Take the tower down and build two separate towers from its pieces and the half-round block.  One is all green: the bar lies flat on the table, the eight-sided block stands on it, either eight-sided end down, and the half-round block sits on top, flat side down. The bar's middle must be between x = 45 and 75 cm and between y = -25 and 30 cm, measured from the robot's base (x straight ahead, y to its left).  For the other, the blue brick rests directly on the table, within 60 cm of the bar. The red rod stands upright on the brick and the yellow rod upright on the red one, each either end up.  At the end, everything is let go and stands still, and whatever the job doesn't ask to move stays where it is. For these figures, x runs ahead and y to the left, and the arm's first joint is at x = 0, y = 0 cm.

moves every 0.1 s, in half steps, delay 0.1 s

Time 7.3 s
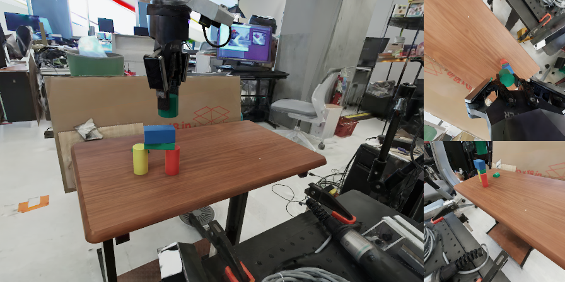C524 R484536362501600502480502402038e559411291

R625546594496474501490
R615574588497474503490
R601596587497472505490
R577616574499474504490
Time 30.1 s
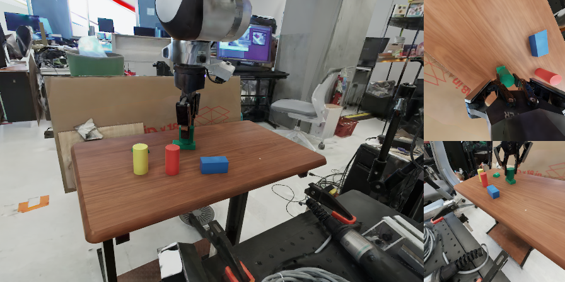C524 R488563386501600499487500401038e552429313

R488504509
R488504509
R488504509
R489504507
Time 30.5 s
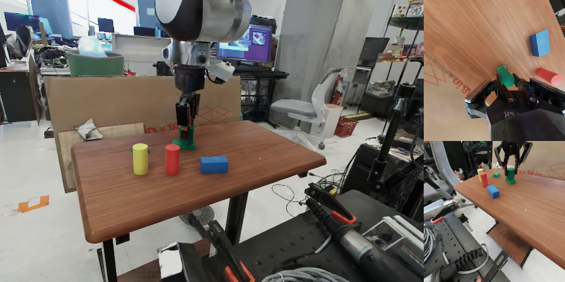C524 R488563386501600500487500401038e552430314

R489506507
R493506504
R494504501
hold
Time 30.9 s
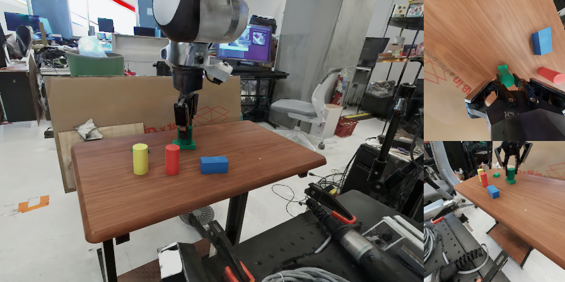C524 R487564387502600500488500401038e551430314

hold
hold
hold
hold
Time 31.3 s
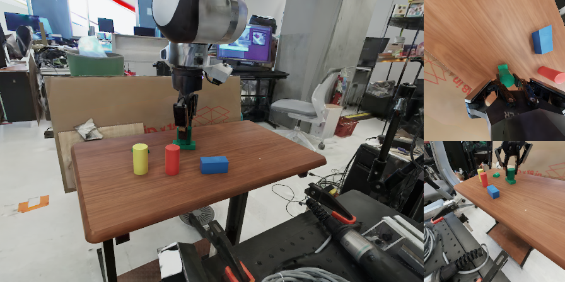C524 R487564387501600500487500401038e550431314

R502502500
R502504500
R502504500
R502504500
R502504500500500502525
R502504500500500502525
R502488500500500502525
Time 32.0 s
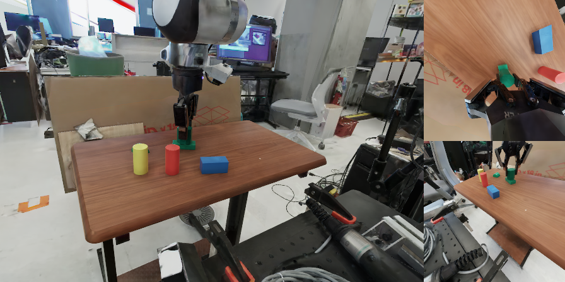C524 R487564387501600500486500401045e550431314

R501472498500498500517
R502450491500498500511
R503428485
R500420449
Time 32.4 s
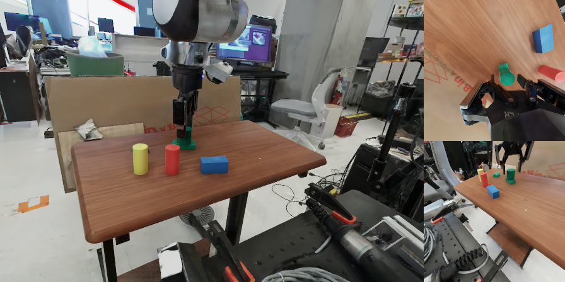C524 R486562388500600501486501401064e551430313

R502420411498494499500
R501438364495494497500
R506456332495494495500
R509478329497496495500
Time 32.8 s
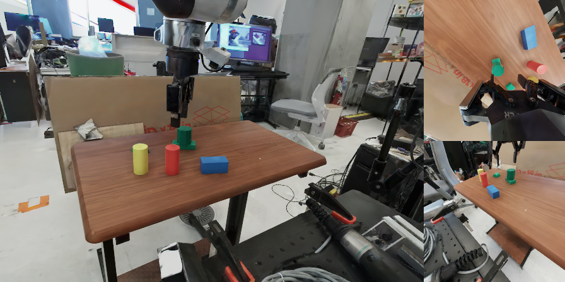C524 R483554380499600501489501401065e552424307

R512494341
R516514383
R521530421
R521540458
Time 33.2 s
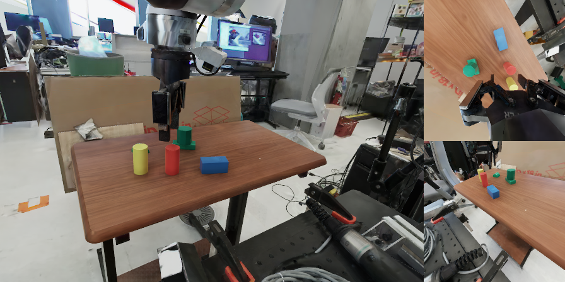C524 R481555359500600499491499400065e553418299

R520548479
R515542492
R512540497
R508530500504498499485
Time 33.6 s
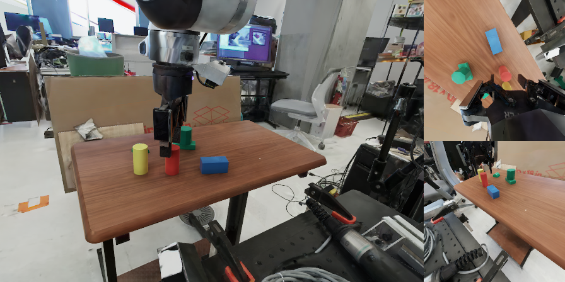C524 R483561355500600498490498401065e552419300

R506522499504498499485
R506512499503498497488
R506506499
R506500499
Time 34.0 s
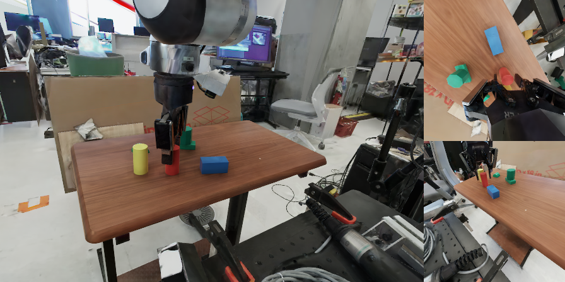C524 R483564355499600498490498401049e551420302

R506500501
R506500501
R506500501
R504500499
R503500497
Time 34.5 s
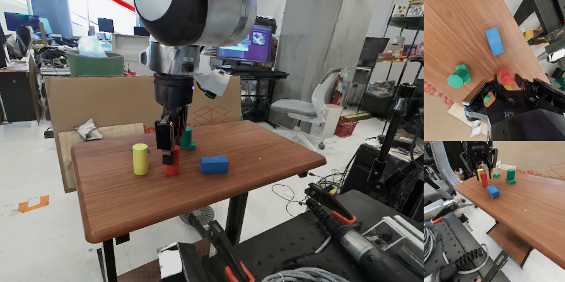C524 R483564355500600500491500400049e551420302

R503500497
R503500497
hold
hold
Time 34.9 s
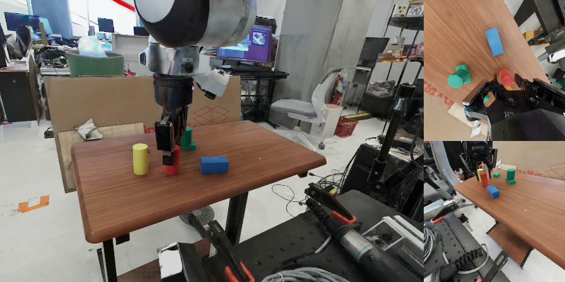C524 R484565355501600500491500400049e551420302

hold
hold
R500496500500500502460
R500496500500500502460
R502496500500500500460
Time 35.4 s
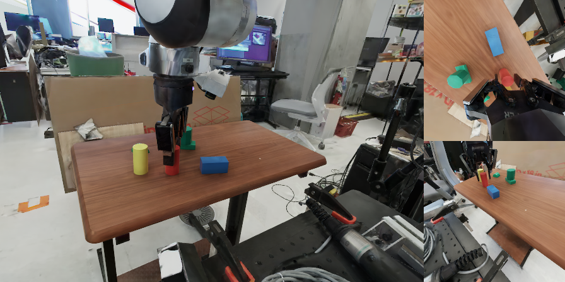C524 R483565355500600500491500400036e551420302

R502496500500500500465
R502480500500500500470
R502464500500500500470
R506442501500502500470
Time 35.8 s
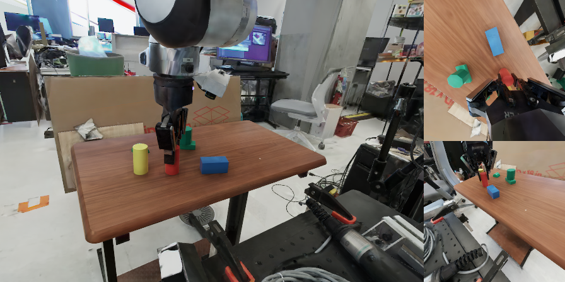C524 R483564355500600501491501400030e552419301

R514426497498504499490
R548426501496520499490
R577430503496534499490
R607452508494546499490
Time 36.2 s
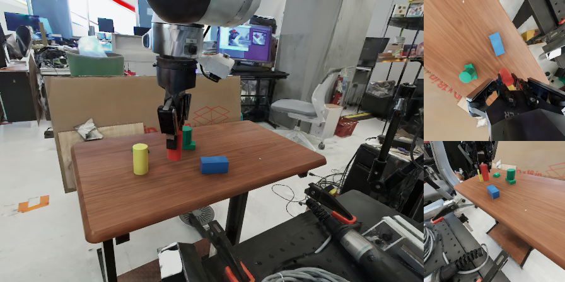C524 R485556358500600502486502401030e555416297

R626472510494552499490
R610496505494540499490
R586512500496524499490
R544522496496512501490
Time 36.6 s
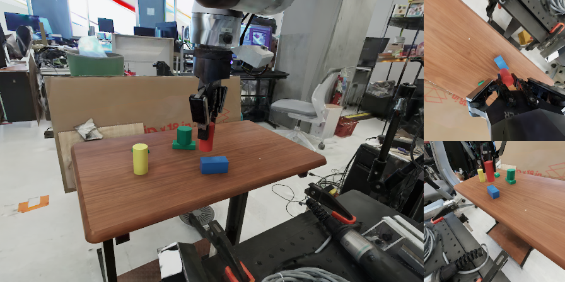C524 R503552361501600501465501406030e561411293

R515526492499506502490
R499524494
R491522498
R490518500
